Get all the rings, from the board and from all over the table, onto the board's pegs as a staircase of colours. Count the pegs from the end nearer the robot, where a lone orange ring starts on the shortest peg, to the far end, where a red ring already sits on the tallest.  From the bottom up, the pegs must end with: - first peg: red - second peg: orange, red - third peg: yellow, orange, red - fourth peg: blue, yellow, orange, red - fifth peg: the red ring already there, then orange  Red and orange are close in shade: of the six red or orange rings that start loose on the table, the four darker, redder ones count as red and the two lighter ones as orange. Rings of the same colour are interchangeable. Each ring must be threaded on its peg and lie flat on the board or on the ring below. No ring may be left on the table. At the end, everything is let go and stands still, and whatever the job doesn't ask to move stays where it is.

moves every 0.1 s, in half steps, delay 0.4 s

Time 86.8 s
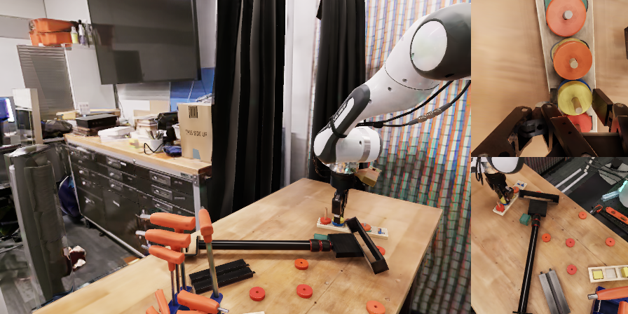C515 R585614463500600500448500415039e596487362

R498418482
R498394458498498500500
R495406425
R495428403496496496500
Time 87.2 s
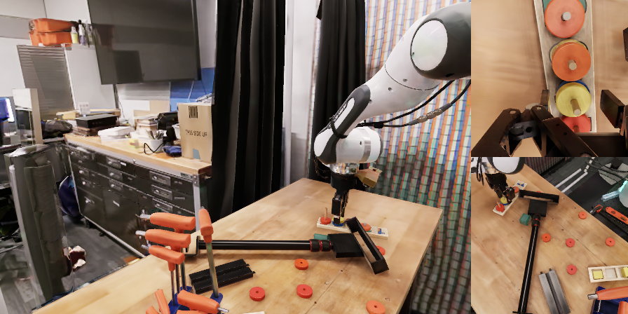C515 R585613463499600500448500415052e597486362

R493452389496496496500
R497474409495498493500
R497484411497498494500
R497488411
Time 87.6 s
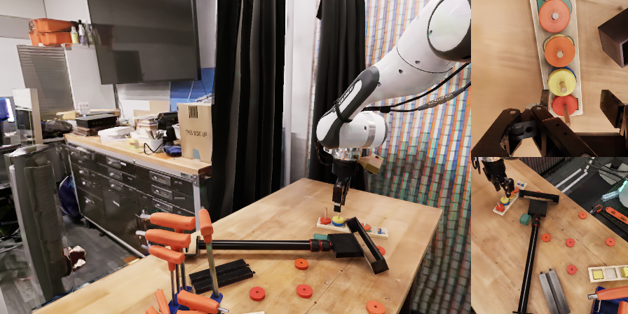C515 R584601460498600502449500414052e598480355

R495490405
R497490427
R495488425502500496500
R496488419
